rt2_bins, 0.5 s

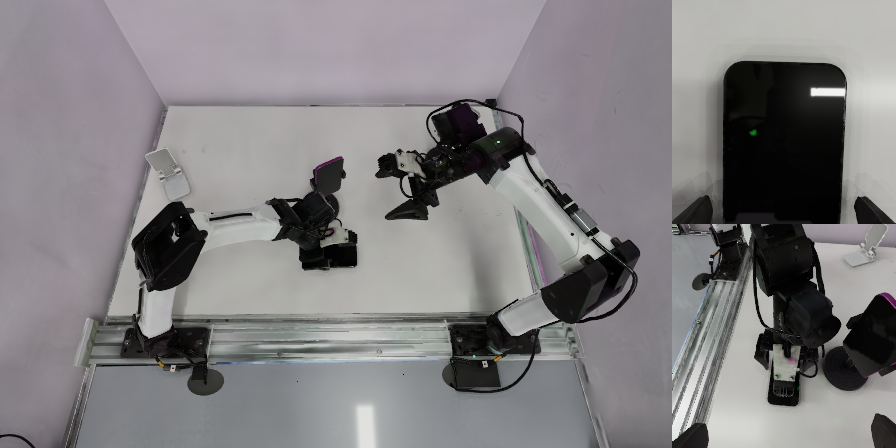R 241 -125 299, -8 80 -59, 99 10 0, 95. L 229 12 24, 0 -37 -93, -100 -1 0, 85. Camera -150 -24 948, 45 1 -89, -1 -100 -1

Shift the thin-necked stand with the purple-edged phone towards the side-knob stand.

0 138 146 140 119 130 66 0 128 128 144 127 128 128 24
